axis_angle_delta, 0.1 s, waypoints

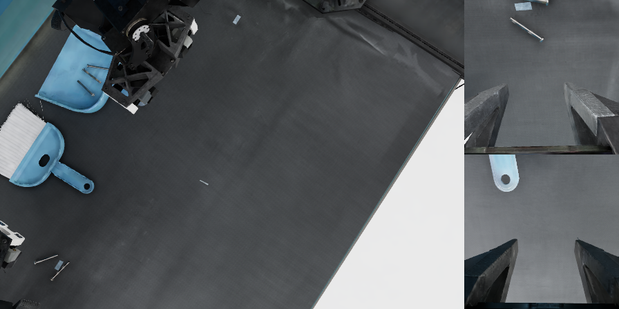R 93 -89 119, 0 0 -100, -1 -100 0, 44. L 122 287 99, 0 1 -100, -1 100 1, 43. Camera -104 6 713, 6 -9 -99, -82 -57 0

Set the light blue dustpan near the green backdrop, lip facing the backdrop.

right position: -1.8 -0.5 0.8; rotation: 0.36 0.02 0.93 1.5; gripper: 4.4
left position: 0.1 0.0 0.0; rotation: -0.44 -0.64 -0.63 0.2; gripper: 4.4
